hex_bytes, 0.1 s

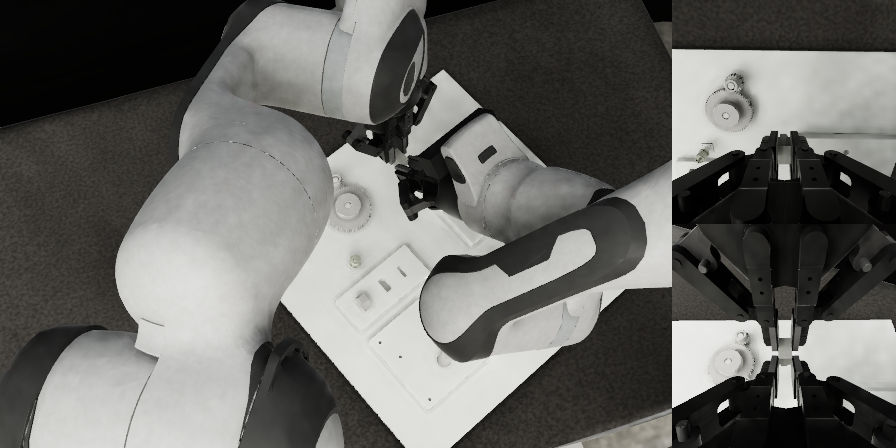R 94 944 435, -46 73 51, 76 2 65, 12. L 70 936 463, 10 99 -14, 76 1 65, 12. Camera 1033, 0 93 36, 100 0 0

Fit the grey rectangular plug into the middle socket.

800800800800800800AFD800800800800800800FEF
